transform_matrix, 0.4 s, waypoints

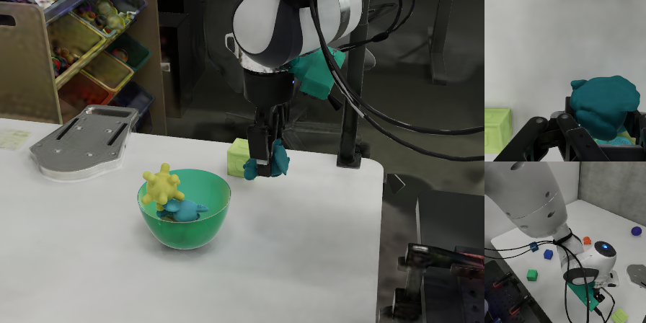R 432 -306 128, -3 1 -100, 12 99 1, 51. Camera 310 526 646, 17 -84 -52, -98 -20 0
matrix: -0.992 0.120 -0.027 0.432 0.120 0.993 0.012 -0.306 0.029 0.008 -1.000 0.128; gripper: 0.051

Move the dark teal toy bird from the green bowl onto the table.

matrix: -0.999 -0.040 -0.003 0.418 -0.040 0.999 0.001 -0.316 0.003 0.001 -1.000 0.063; gripper: 0.010
